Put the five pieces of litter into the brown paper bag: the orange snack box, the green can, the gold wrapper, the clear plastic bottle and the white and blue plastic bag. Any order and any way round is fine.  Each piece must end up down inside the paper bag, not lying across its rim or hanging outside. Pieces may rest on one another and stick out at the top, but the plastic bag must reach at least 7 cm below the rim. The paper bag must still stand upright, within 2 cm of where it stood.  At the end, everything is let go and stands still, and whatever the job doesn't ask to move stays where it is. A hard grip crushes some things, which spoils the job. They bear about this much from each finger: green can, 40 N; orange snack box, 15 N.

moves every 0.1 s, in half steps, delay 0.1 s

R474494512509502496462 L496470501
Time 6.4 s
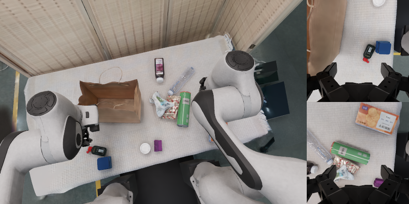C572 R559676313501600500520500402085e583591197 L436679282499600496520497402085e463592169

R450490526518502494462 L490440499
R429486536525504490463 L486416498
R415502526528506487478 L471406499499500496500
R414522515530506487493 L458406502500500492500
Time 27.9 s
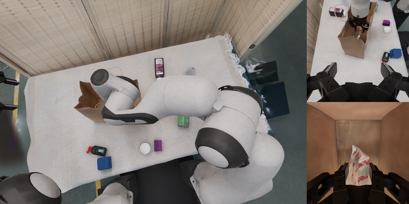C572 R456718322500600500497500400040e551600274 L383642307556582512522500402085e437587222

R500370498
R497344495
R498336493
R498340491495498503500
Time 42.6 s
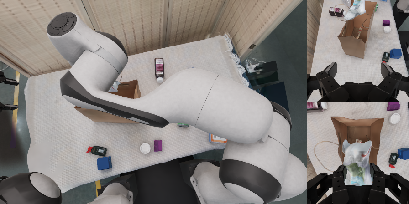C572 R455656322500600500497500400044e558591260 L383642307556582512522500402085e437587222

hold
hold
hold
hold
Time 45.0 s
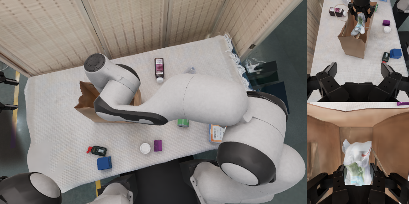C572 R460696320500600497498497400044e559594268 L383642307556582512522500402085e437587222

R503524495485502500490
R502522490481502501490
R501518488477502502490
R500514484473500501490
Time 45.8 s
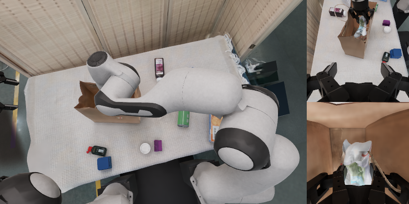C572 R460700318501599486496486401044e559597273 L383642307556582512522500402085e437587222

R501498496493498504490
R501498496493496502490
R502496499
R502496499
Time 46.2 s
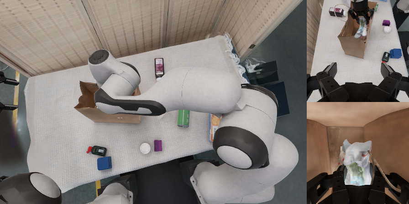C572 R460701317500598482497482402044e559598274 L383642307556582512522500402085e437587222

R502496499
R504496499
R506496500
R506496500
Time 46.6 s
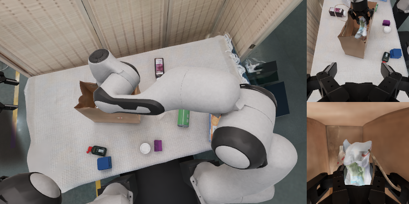C572 R459701317499598481498481402043e558598274 L383642307556582512522500402085e437587222

R506496501
R506496500
R504500499
R502502499
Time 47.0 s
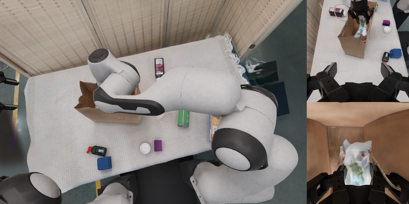C572 R460700318500598482498482402043e558597273 L383642307556582512522500402085e437587222

R502504499
R502506499
R502504499
hold
hold
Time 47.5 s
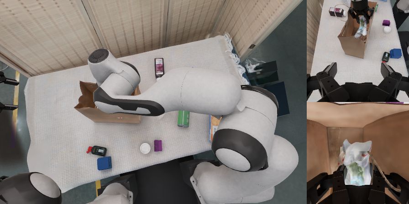C572 R460700317500598482498482402043e558597273 L383642307556582512522500402085e437587222

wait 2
R490514516516502502490
R480528530533500500490
R474556530535500499490
R473572524532502496490
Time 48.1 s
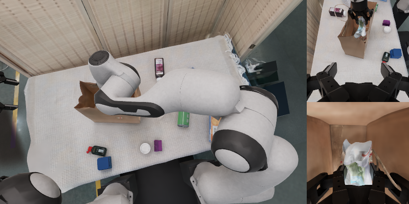C572 R459702320499599488499488401043e558597272 L383642307556582512522500402085e437587222

R478562513521502497490
R482564512513502499490
R484564513506504500490
R484566514
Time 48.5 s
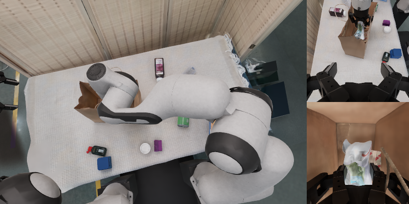C572 R457709320501600498499498400043e555598272 L383642307556582512522500402085e437587222

R481566512
R480560507
R478552507
R480546507
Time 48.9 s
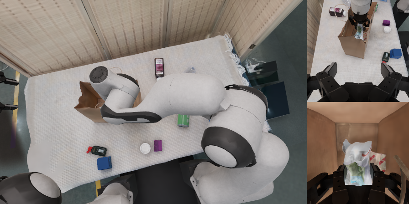C572 R458715321501600498498498400043e553600275 L383642307556582512522500402085e437587222

R480542507
R480540507
R482542506
R482540506
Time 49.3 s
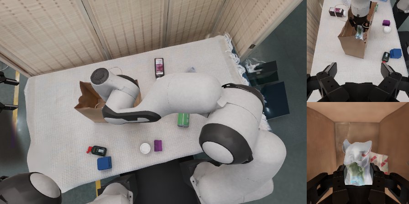C572 R457718321501600498498498400043e553601276 L383642307556582512522500402085e437587222

R482534506
R482530506
R483526504504502501520
R481526503504502501520
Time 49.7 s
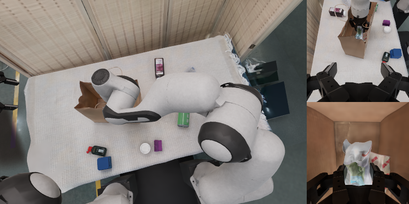C572 R457719321501600498498498400043e552602277 L383642307556582512522500402085e437587222

R481526503504502501520
R483524502501502502514
R486516505
R490506508
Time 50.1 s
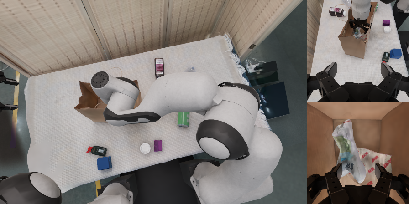C572 R456723321500600500498500400063e552604279 L383642307556582512522500402085e437587222

R494496509
R497492505
R500490502
R502492499
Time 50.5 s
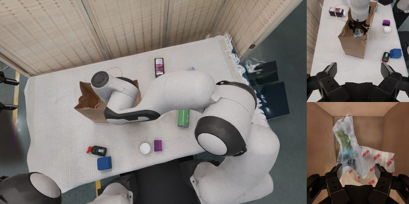C572 R455723322499600500497500400063e551605280 L383642307556582512522500402085e437587222

R507496498
R509498498
R510498501
R508498500
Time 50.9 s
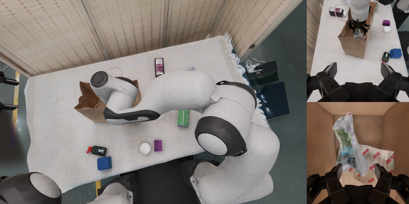C572 R454723322499600500497500400063e551605280 L383642307556582512522500402085e437587222

R506498500
R504498499
R504498499
R502498499
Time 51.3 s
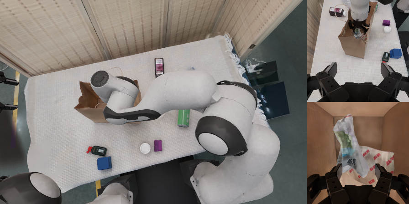C572 R455723322500600499497499400063e552604280 L383642307556582512522500402085e437587222

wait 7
R504454499
R502410499
R502370499
R501344496
R500334494
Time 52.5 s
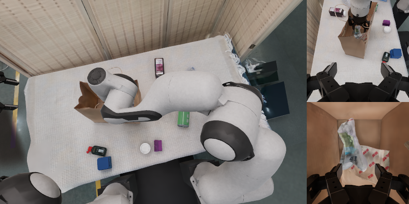C572 R455713322501600501497501400063e554601276 L383642307556582512522500402085e437587222

R498336493
R498342493493498502500
R498348493493498504500
R512354493491498504500e510468430
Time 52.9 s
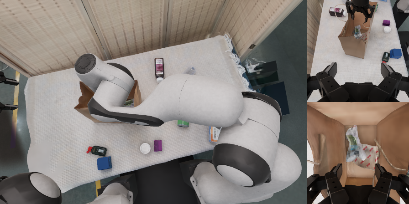C572 R456689323503600503496504400063e557594266 L383642307556582512522500402085e437587222

R529358493490496506500e512466422
R551386494492484506500
R566408494494472507500
R557440494494472507500
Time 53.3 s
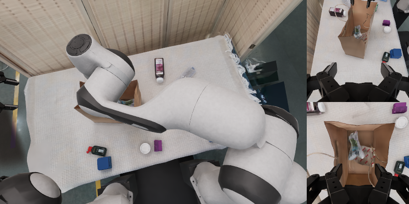C572 R462670323503600502500502400063e559589256 L383642307556582512522500402085e437587222

R570468493495468505500
R577488491495466505500
R579496489494464507500
R585500489496464507500
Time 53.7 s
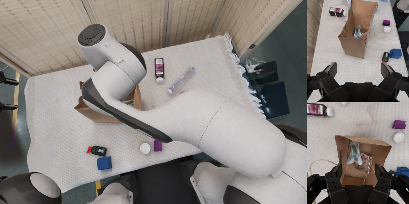C572 R474665324504600500518500402063e561586244 L383642307556582512522500402085e437587222

R587502491498466508500
R587504491500466508500
R586508493499466510500
R584512493501464511500
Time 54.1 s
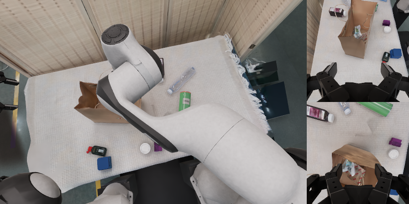C572 R487666323505600499532497405063e562585234 L383642307556582512522500402085e437587222

R582512494501464513500
R578518493501464513500
R574524494501464513500
R568528493501462513500
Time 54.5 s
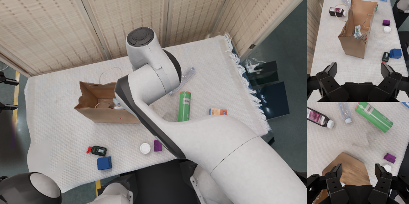C572 R503669324506600499548496412063e563585225 L383642307556582512522500402085e437587222

R562536491500462515522
R556542492500460515522
R553546493500462515521
R548554492500462515509
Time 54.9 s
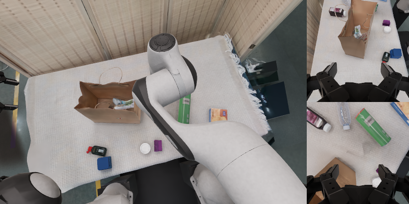C572 R518677325506600498565495424085e564585220 L383642307556582512522500402085e437587222

R543558492500462515500
R541562494503462513500
R536566495503462513500
R534568496503462513500
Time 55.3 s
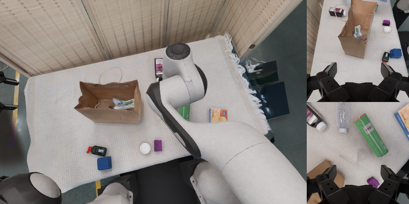C572 R527686324506600498576495435085e566585220 L383642307556582512522500402085e437587222

R532570498503462511500
R529572501501464511500
R528576503501464511500
R527580507499464510500
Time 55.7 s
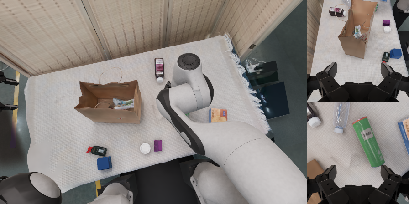C572 R535697323504600499586496449085e567585220 L383642307556582512522500402085e437587222

R528584511500462508500
R529588516500462508500
R527586517499464506500
R516568517499472506500
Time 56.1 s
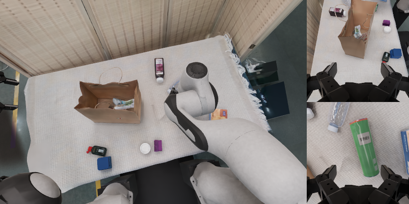C572 R543708323503600500593497464085e568584224 L383642307556582512522500402085e437587222

R512558518499476506500
R510548519500478506500
R509544521501480504500
R510540519501482504500
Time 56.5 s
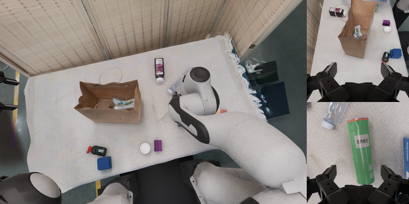C572 R546716323502600499597497475085e569584231 L383642307556582512522500402085e437587222

R508536518501486504500
R507532520501488504500
R507530520501488504500
R507528520501488504500
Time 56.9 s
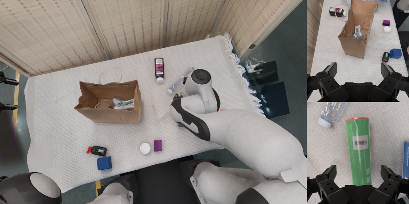C572 R548720323502600499598497480085e569584234 L383642307556582512522500402085e437587222

R507528520501490504500
R505526520501490504500
R503522519501492504500
R501518519503494505500
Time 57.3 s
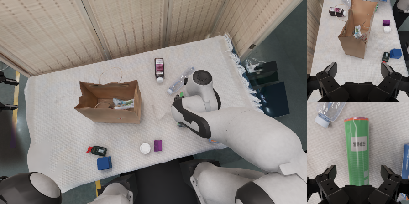C572 R550722323502600499599498484085e569584237 L383642307556582512522500402085e437587222

R499514520503496505500
R497512518
R497510518
R497510518
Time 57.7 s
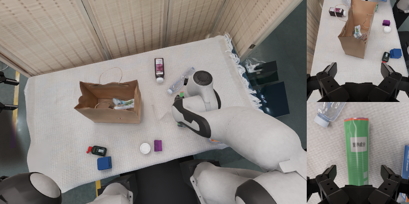C572 R550723323502600499599498485085e570584238 L383642307556582512522500402085e437587222

R496510516
R495508511
R494504509
R492500506
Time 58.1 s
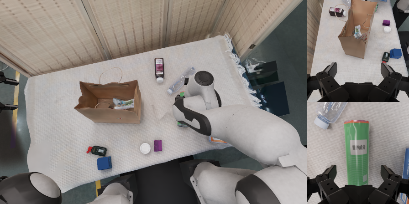C572 R551724324501600500599499486085e570584240 L383642307556582512522500402085e437587222

R492496506
R493496502
R496496499
R497498497
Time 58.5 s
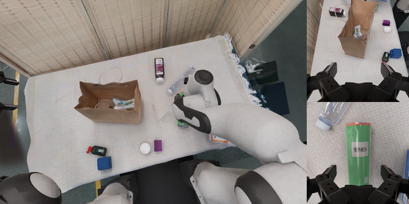C572 R550724326500600500599500486085e570584241 L383642307556582512522500402085e437587222

R497498495
R497498495
R499498496
R499498496
R501498496
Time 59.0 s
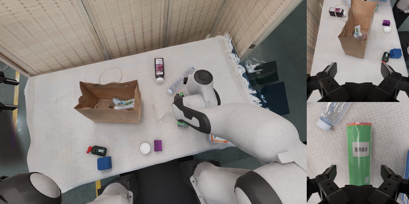C572 R550724326500600500599500486085e570584241 L383642307556582512522500402085e437587222

R501498496
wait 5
R500528500500498500500
R502558499
R504580501
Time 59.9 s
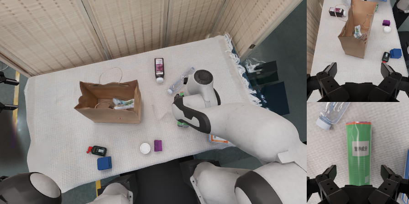C572 R550725325500600500599500486085e570584242 L383642307556582512522500402085e437587222

R504594501
R508596502
R507592504
R506586508
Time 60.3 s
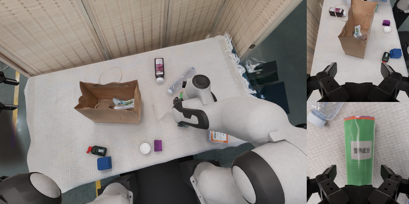C572 R550735324500600499599500487085e570586251 L383642307556582512522500402085e437587222

R504562509
R501540511
R498520514502498499460
R496510516504498499460
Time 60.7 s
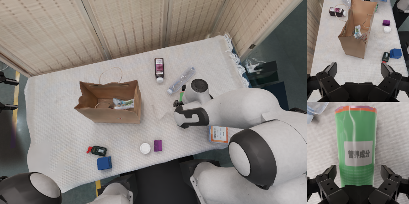C572 R551743323500600498599500487084e571589261 L383642307556582512522500402085e437587222

R497506514504498499460
R497508512504498499460
R498506508502498499460
R499506506502498500460
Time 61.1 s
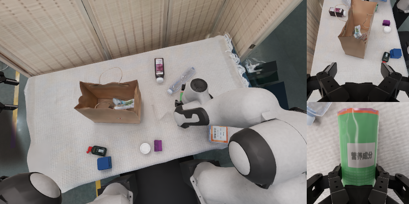C572 R550743324500600499599500487056e571589261 L383642307556582512522500402085e437587222

R499506506502498500460
R497506505
R497506505
R497506505
R497506505
R490464506
R484420504
R472380503500508500490
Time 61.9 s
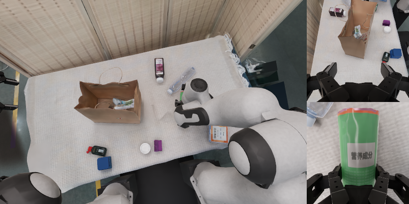C572 R550742325500600499599500487056e571589259 L383642307556582512522500402085e437587222

R468350498500518498490
R460332494503530497490
R454330486503542497490
R445338480502548499490
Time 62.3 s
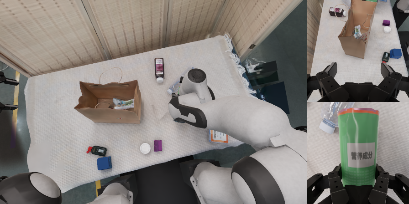C572 R543722328501600499597499475056e569585244 L383642307556582512522500402085e437587222

R436346477502548500490
R431352478501548502490
R429356480500548502490
R429358480499548504490
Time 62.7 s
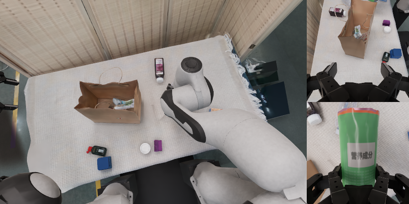C572 R535704328502600501589499455056e568584229 L383642307556582512522500402085e437587222

R427358479499548504490
R422362480499548504490
R417364477497550503490
R405376476497552503490
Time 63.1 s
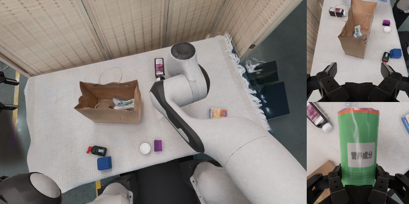C572 R525684328502600501576499435056e567585222 L383642307556582512522500402085e437587222

R393386475497552503490
R393412475497548503490
R395434475495544505490
R400456479493540504490
